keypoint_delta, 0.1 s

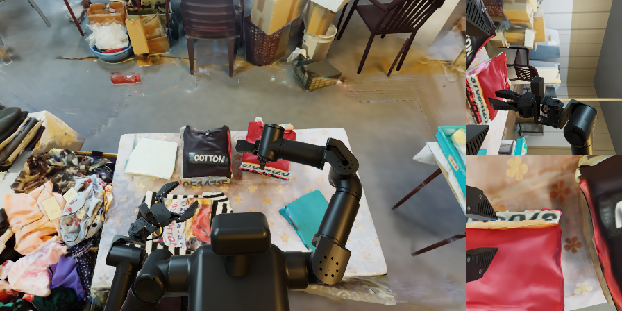R 154 1166 672, 6 96 26, 25 -27 93, 39. L -156 1023 462, 70 0 71, 71 0 -70, 108. Camera 1276, 1 86 52, 100 -1 0

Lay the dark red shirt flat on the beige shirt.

R501517500503499504501501496 L500500500500500500500500500
